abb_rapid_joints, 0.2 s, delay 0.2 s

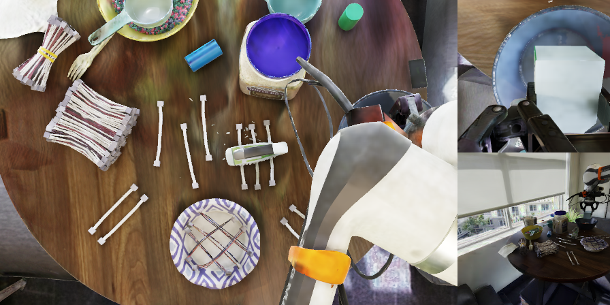R joints -12 32 -17 -67 8 97 53, 651 -288 132, 0 1 -100, 98 18 1, 52. Camera 614 -64 852, 5 3 -100, 0 -100 -3
MoveAbsJ [-12.4,31.9,-16.9,-66.9,8.2,97.3,52.7], vmax, fine, tool0;
g_MoveTo 51.7;

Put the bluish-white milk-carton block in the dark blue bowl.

MoveAbsJ [-16.1,41.8,-17.4,-55.2,10.0,95.3,57.5], vmax, fine, tool0;
g_MoveTo 11.2;
